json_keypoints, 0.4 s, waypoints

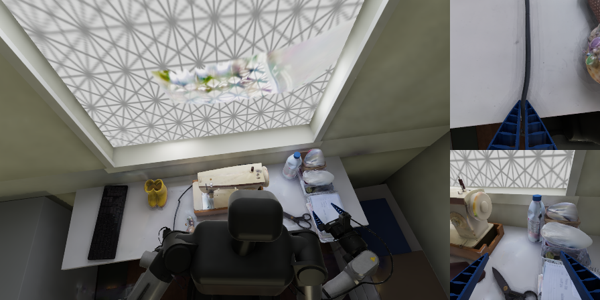R 242 -407 260, 88 39 -28, 40 -92 -2, 101. L 87 356 19, 39 2 -92, 6 -100 0, 5. Camera -143 34 1422, 52 3 -85, 3 -100 -2
{"right": {"points": [137.1, -454.4, 294.5, 217.8, -352.1, 261.4, 266.5, -462.8, 259.3]}, "left": {"points": [40.7, 353.6, 129.8, 88.1, 343.9, 19.3, 86.6, 368.9, 19.3]}}

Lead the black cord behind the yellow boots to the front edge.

{"left": {"points": [44.2, 357.0, 132.2, 91.4, 349.7, 21.7, 90.3, 369.7, 21.7]}}
